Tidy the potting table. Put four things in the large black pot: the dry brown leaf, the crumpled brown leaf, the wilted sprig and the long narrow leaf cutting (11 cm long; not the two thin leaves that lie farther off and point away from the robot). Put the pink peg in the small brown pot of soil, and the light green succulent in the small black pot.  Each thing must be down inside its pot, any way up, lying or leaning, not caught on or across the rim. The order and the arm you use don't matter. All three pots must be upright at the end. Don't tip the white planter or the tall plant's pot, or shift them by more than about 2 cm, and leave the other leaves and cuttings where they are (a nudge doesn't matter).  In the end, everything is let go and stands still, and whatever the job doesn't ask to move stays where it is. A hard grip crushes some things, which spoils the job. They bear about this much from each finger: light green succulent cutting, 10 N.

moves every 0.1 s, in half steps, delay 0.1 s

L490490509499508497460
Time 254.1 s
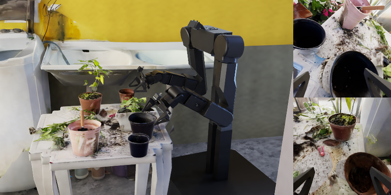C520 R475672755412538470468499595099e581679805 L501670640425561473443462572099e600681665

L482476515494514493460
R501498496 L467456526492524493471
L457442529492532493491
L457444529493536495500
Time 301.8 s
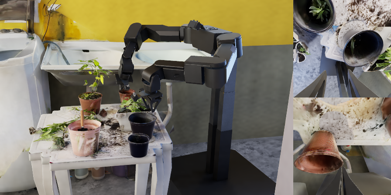C520 R457675754474590536405484473002e481588801 L504656632499599517441486579038e572592600

R458534423482532513505e487522427
R457536420484530513500e488520419
R457538426488530515500
R457542431484532513500
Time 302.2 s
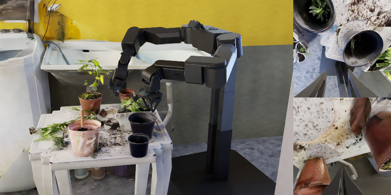C520 R448679739471590531404471493003e478592788 L504656632499599517441486579038e572592600

R464552437486532510500
R460544430483532511500
R465536434484528509500
R471534446486526508500e509532435
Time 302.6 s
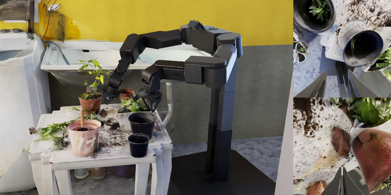C520 R439687726467590529409462515003e478600775 L504656632499599517441486579038e572592600

R478530468490520505500e507524452
R484526479495512502500
R494536500498508499500
R498544510499506497500
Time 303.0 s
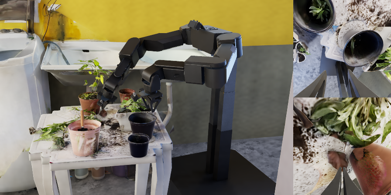C520 R434691719465590526414458528003e480604765 L504656632499599517441486579038e572592600

R503532510
R506516507
R508508501
R508508501
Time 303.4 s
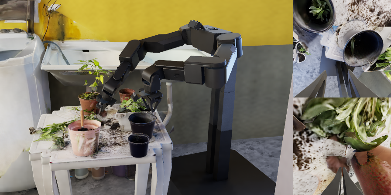C520 R433695720466590527414459530003e480607765 L504656632499599517441486579038e572592600

R509508499
R509508499
R509508499
R508508501
R504506500
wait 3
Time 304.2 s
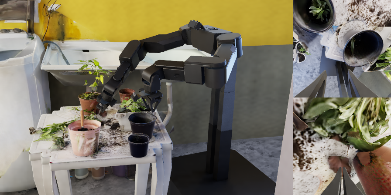C520 R434695720467590527414459530003e480607765 L504656632499599517441486579038e572592600

R501506503
R502512505
R502514507
R501514509
R496514511
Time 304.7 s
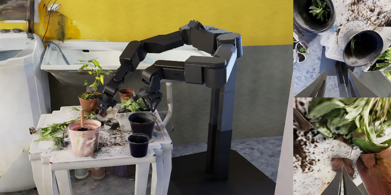C520 R435698720467591526413460529003e480609765 L504656632499599517441486579038e572592600

R495514513
R493510514
R491510512
R487510512
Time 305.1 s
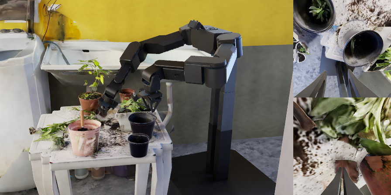C520 R436700720468591525413461530003e481610765 L504656632499599517441486579038e572592600

R489510511
R493510508
R494514504
R497518503
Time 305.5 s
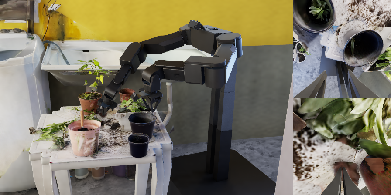C520 R435702721468591526413461530003e481611764 L504656632499599517441486579038e572592600

R500500500500500500500
R500500500
hold
R497500503
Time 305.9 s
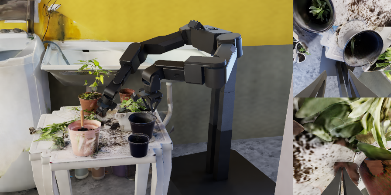C520 R434702721467591525413461531003e481611764 L504656632499599517441486579038e572592600

R497502501
R499506502
R509504499
R520504497
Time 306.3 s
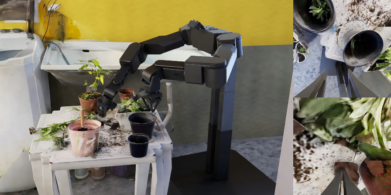C520 R434702721467591525413461530003e481611764 L504656632499599517441486579038e572592600

R532506495
R538506495
R537506497
R533502497
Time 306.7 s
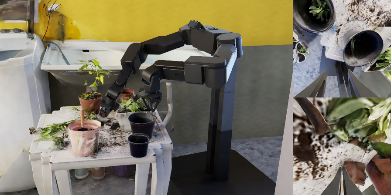C520 R440702718468591525413461531003e481612764 L504656632499599517441486579038e572592600

R529500502
R525500507
R512500513
R503492514
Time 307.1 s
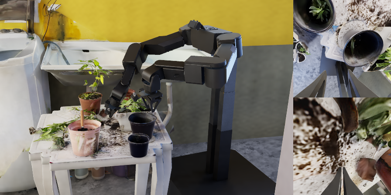C520 R447702715468592524412462530003e481612764 L504656632499599517441486579038e572592600

R499484515
R497472509
R495464507
R490468505
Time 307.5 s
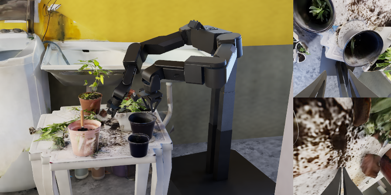C520 R449701716469592525412463529003e481612765 L504656632499599517441486579038e572592600

R488480508
R489492513
R489492513
R489492513
R489492513
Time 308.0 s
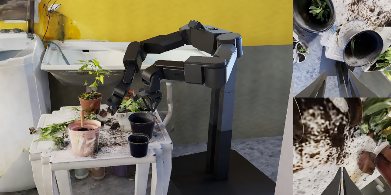C520 R449699715469592525412462529003e480610766 L504656632499599517441486579038e572592600

R490492509
R493492502
R496496499
hold
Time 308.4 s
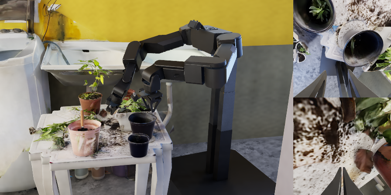C520 R448698717468591525413461530003e480609767 L504656632499599517441486579038e572592600

hold
hold
R497496497501494498540
R492492493504486495540
R482484491507478492540
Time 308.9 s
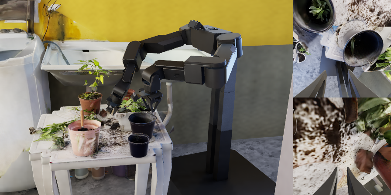C520 R448698716469592525411463526026e480609767 L504656632499599517441486579038e572592600

R472480490507474492526
R467484498510474491515
R471490502511472489505
R476494502510472491500
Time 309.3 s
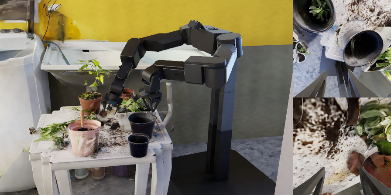C520 R444695717471593523405469504061e479604766 L504656632499599517441486579038e572592600

R480492501510470491500
R480490503511470489500
R474488505510470491500e502496488
R472488507509470493500e502500490
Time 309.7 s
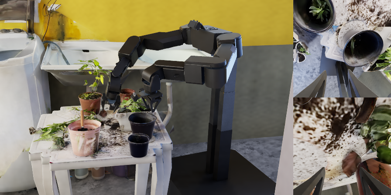C520 R442694719475594524404479479061e479601764 L504656632499599517441486579038e572592600

R480492503502474488500
R481496506505478491500
R483494500507482494500
R485496494505486498500
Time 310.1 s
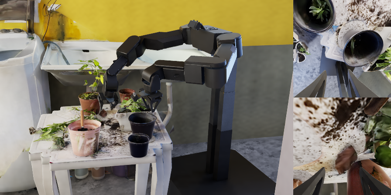C520 R438693722478595522410489458061e480600763 L504656632499599517441486579038e572592600

R487500495503490499500e503508486
R490514498e503520491
R496528492
R504528495
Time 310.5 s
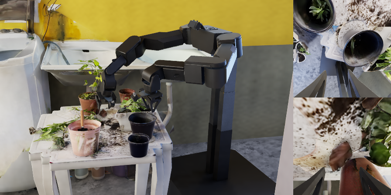C520 R435693724476595523412489454061e480601761 L504656632499599517441486579038e572592600

R509516488
R504506489
R502504488
R502504488
R504504489
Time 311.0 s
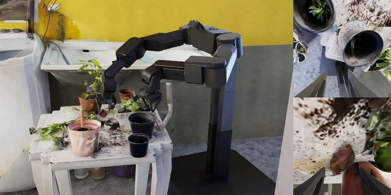C520 R435695724477595523411490455061e480603760 L504656632499599517441486579038e572592600

R505504491
R504504495
R503504499
hold
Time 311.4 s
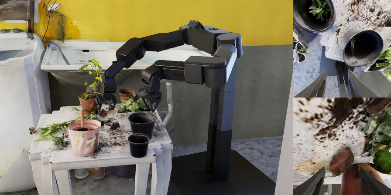C520 R436695723477595523412490454061e481603759 L504656632499599517441486579038e572592600

hold
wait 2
R498508499500504500500
R496518500500508500500
R494526500500510500500
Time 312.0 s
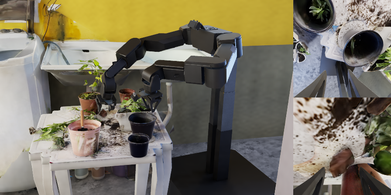C520 R435697723478595524411490456061e481604758 L504656632499599517441486579038e572592600

R494526500500512500500
R492518504500508500500
R492514505
R493508506
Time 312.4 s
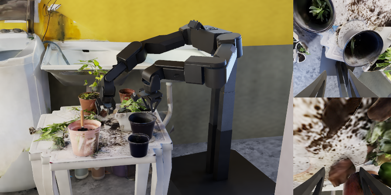C520 R435701722479595524409490460061e482608755 L504656632499599517441486579038e572592600

R495508507
R499508504
R499512504
R498512506502500501495
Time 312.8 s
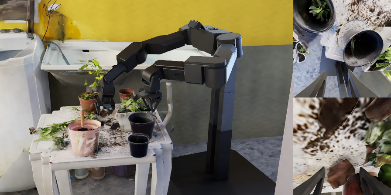C520 R434702722480595523409490460062e483608754 L504656632499599517441486579038e572592600

R500512506502502501495
R500510506501502503490
R498510506501502503490
R500510506501502503490
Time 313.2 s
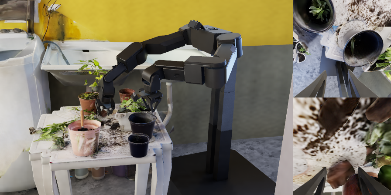C520 R434702722479595525409490460053e483608753 L504656632499599517441486579038e572592600

R500500500
R500500500
R499500502
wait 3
R499500508
R499502515499500497500
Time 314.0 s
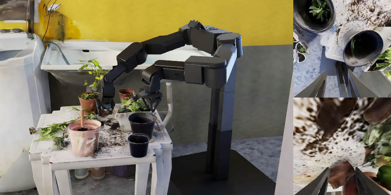C520 R434702722478595524409489460046e483609753 L504656632499599517441486579038e572592600

R500506513
R498508510
R502508507500500500495
R500508513502502501495
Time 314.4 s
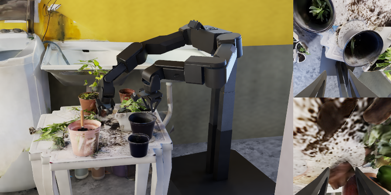C520 R434702721479595523409490460045e483609753 L504656632499599517441486579038e572592600

R500508511500502500490
R501508509500500500490
R501508509500500500490
R503506510503500499490
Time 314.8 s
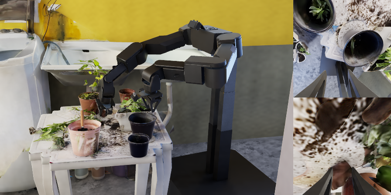C520 R434702721479595523409489460031e483609753 L504656632499599517441486579038e572592600

R500506511503500499490
R500506511501500498490
R499506515502502501490
R500506511502502501490
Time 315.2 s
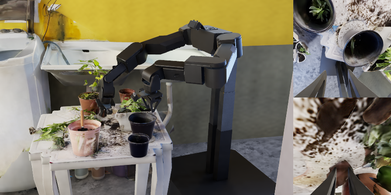C520 R434702721479595523409490460018e483609753 L504656632499599517441486579038e572592600

R504508506501500498492
R505508504501500498495
R504508506501500498495
R505508508501500498495
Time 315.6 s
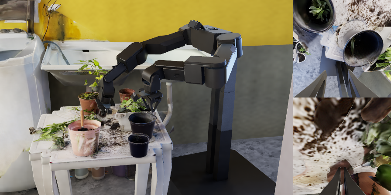C520 R434702722479595523409489460004e483608753 L504656632499599517441486579038e572592600

R505508508
R506510507
R505508504
R505508504
R510498502501500498505
R513490500
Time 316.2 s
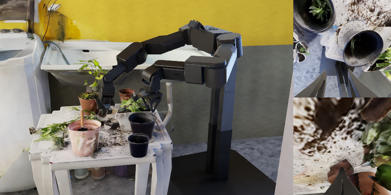C520 R434701722478595524409489460000e483608753 L504656632499599517441486579038e572592600

R524468488
R525448479
R513456481
R502474488
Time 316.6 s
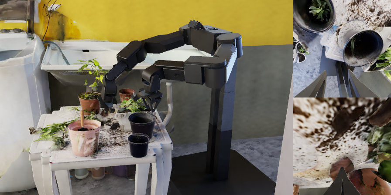C520 R438697720479594526409491460000e482606756 L504656632499599517441486579038e572592600

R500490500
R499492504
R496492505
R498494506
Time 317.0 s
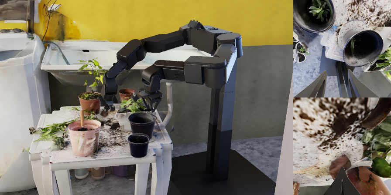C520 R438696719479594525409490459000e481605757 L504656632499599517441486579038e572592600

R499496504
R498496499
R499496497
R499494497
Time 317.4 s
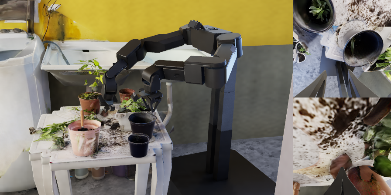C520 R438696720479595525409490460000e481605758 L504656632499599517441486579038e572592600

R499496497
hold
hold
hold
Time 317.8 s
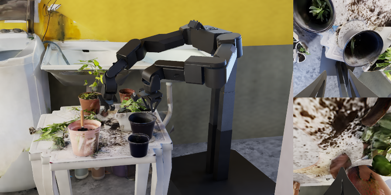C520 R438695719479595524409490460000e481604758 L504656632499599517441486579038e572592600

R498502506502496494540
R497504509504490489540
R487506512505492491540
R484506509507492494533
R494512498505494498520
